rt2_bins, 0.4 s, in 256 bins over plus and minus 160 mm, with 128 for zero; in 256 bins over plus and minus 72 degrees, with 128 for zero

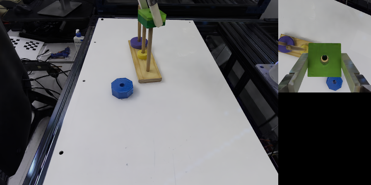R 523 -34 216, -38 -17 -91, -41 91 1, 59. Camera 575 454 410, -4 -69 -72, -100 2 3

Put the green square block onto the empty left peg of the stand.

0 126 129 120 128 128 128 196
